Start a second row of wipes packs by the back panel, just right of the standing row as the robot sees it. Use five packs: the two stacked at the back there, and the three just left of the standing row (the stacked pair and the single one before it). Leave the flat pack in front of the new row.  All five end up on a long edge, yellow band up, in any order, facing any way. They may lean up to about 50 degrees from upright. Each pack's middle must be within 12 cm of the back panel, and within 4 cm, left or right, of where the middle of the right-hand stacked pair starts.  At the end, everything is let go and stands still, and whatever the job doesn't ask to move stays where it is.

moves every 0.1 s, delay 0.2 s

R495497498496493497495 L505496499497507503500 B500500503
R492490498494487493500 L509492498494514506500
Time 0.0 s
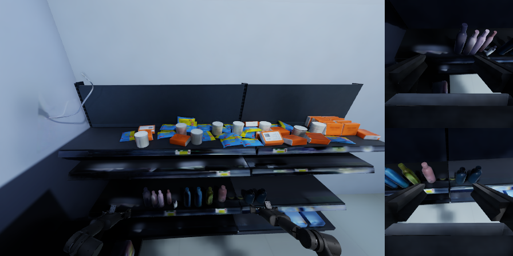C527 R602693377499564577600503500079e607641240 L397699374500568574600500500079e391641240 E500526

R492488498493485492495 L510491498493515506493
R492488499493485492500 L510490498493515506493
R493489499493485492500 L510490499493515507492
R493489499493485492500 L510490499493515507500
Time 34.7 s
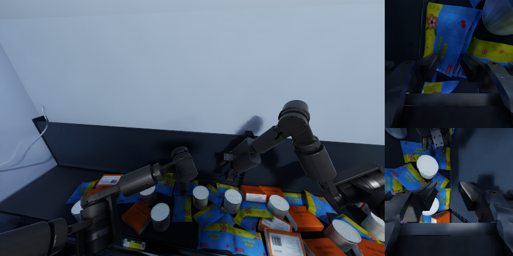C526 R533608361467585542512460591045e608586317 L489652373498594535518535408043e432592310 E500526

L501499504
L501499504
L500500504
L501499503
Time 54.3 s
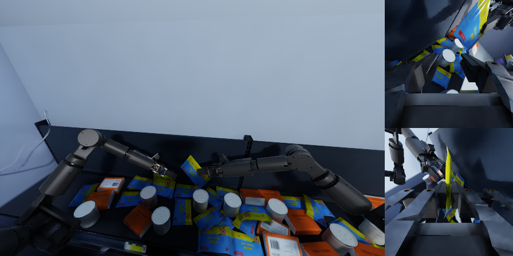C526 R507605356416544531548532582007e635599301 L479617362582557503536452420043e383606306 E500526

R511504502505496490500 L503509502505503510500
R513506502506496489500 L504512504506503513500
R510504502504497491500 L504509504505502510500
R510504502504497490500e501482507 L503509503505503510500
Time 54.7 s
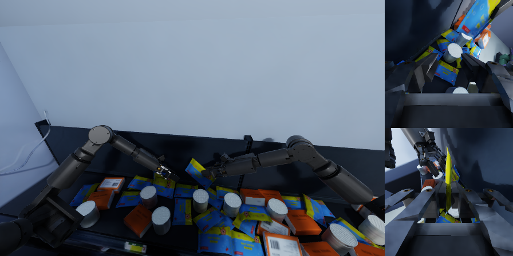C526 R512607357422555530547518587007e635593304 L481622363571570505539466414043e386601311 E500526

R512505502506496488500e501480507 L503512503506503513500
R510505501505496491500 L503509503505503510500
R510504501504496491500 L503509502505503510500
R513506502505496489500 L504512503507503512500
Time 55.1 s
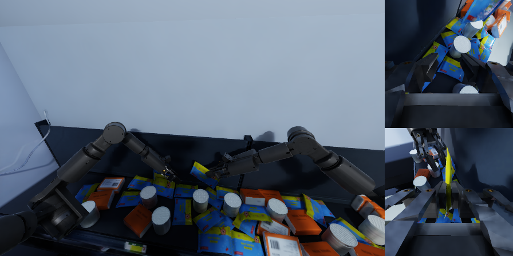C526 R516608358429564531543504590007e635585307 L482626364559580508540480411043e391595314 E500526

R511504502504497491500 L503509503506502510500
R510503502505497490500 L503509503505502510500
R512505502506496488500 L503512503506503513500
R510504502504496491500 L503509503505503510500
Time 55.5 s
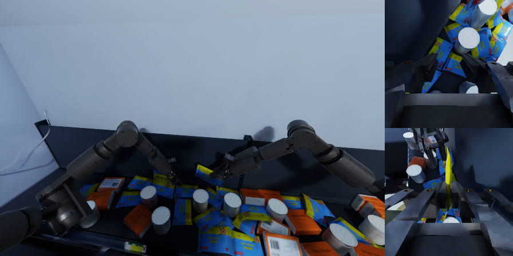C526 R521610358438572532538492592007e634580309 L483631366546588513538494408043e397591317 E500526

R510504502504496491500 L503509503505503510500
R513505502506496489500 L502512503506503512500
R510504501505497491500 L502509502505503510500
R510504501504497490500 L502509502506503511500e524503497
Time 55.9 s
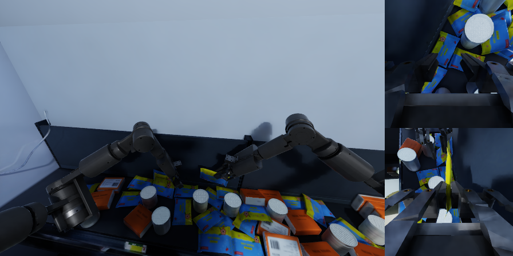C526 R526612359447578534530480593007e632575311 L484635367530593519534508406043e404586318 E500526

R513505502505496488500 L502512503507503512500e529505495
R510504502505497491500 L503510503505502510500
R510504502505497491500 L503510502505503510500
R512504502505496489500 L502511502506504511500
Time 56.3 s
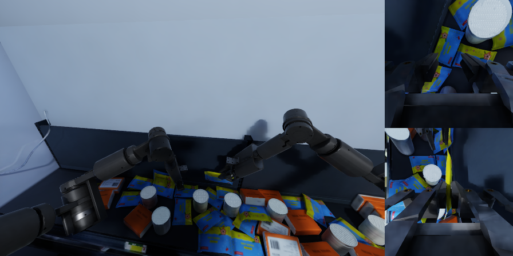C526 R531614360458583538521469593007e630571313 L485639368516595526528521406043e414586318 E500526

R510503502504496490500 L502509502505503510500e525508491
R505502501502498495500 L502509502503501506500e521513490
Re503494499 L501510502502500503500
Re504494499 L502509500501501503500
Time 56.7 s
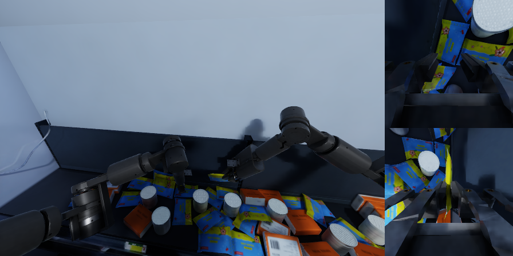C526 R535616360467585541511460591007e628567314 L486643370503594533520532407043e423586316 E500526

L501508501
L501507502501501502500e508509494
L501507501e509510494
L501506500
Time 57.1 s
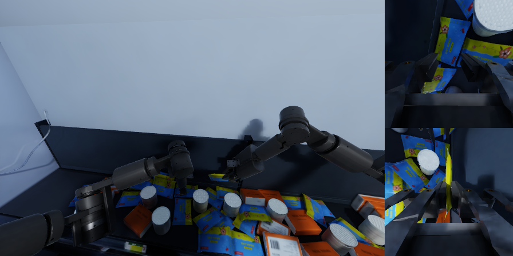C526 R535616360468585541511460591007e628565314 L486646370499594534518534408043e426588314 E500526

L501505501
L501505501
L500505500
L500505500
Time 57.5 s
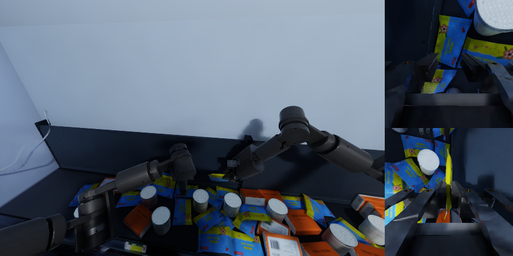C526 R535616360468585541511460591007e628565314 L486649371499594535518534408043e428591313 E500526

L500504501e504507496
Re503495499 L500504501e505507495
Re503494499 L501504500
L501504500
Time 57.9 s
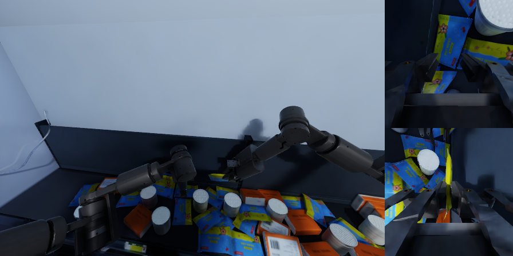C526 R535616360468585541511460591007e628565314 L486650371499594535517535408043e428592312 E500526

L500504500
L500504501
L500504501
L500504500
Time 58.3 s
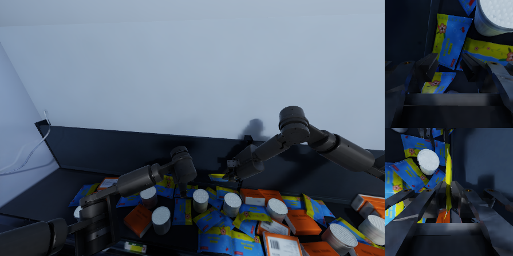C526 R535616360468585541511460591007e629564314 L487652371499594535518534408043e429593311 E500526

L501504500
L501503501
L500501501
hold
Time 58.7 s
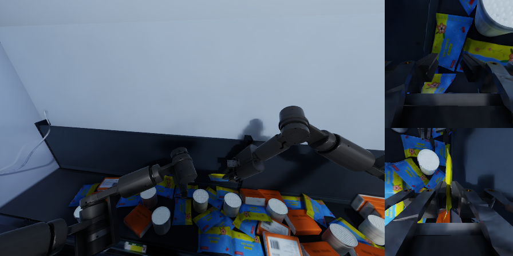C526 R535616361468585541511460591007e629564314 L487653371499594535518534408043e429594311 E500526

Le503504497
Le503504497
hold
hold
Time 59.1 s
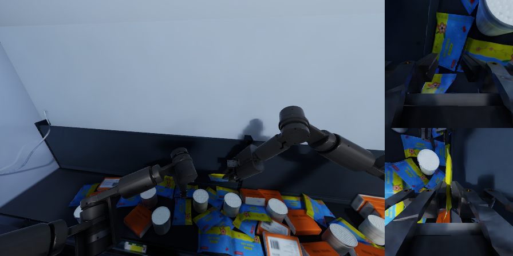C526 R535616360468585541511460591007e629564314 L487653372499594535517535408043e429594310 E500526

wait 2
L502503500499505497500
L503504501497511494500
L503505501497512493500
L502506502497511494500
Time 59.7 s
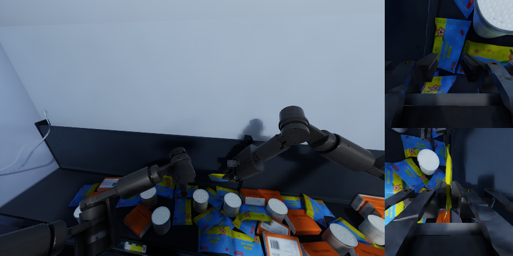C526 R535616360468585541511460591007e629564314 L488654372503594534513533406043e427596311 E500526

L503506501496511494500
L503505501496512493500
L503505502497512493500
L503505502497511493500
